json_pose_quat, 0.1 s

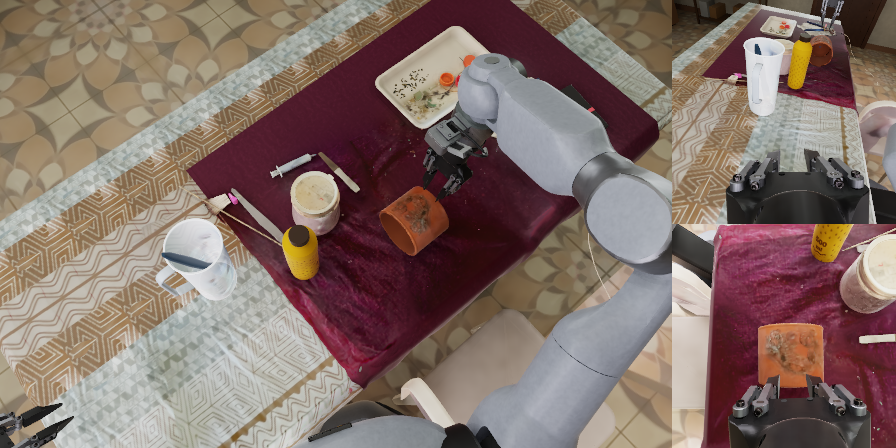R 472 -334 157, -8 20 -98, 94 35 0, 34. L 275 391 240, 30 -72 -63, -85 -50 17, 31. Camera 99 -5 1158, 35 -12 -93, -32 -95 0
{"right": {"position": [0.472, -0.334, 0.157], "rotation": [0.090, -0.569, -0.815, -0.060], "gripper": 0.034}, "left": {"position": [0.275, 0.391, 0.240], "rotation": [0.278, 0.802, -0.414, 0.328], "gripper": 0.031}}

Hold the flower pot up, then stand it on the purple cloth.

{"right": {"position": [0.470, -0.332, 0.161], "rotation": [0.089, -0.570, -0.815, -0.059]}, "left": {"position": [0.274, 0.390, 0.241], "rotation": [0.281, 0.802, -0.417, 0.322], "gripper": 0.030}}
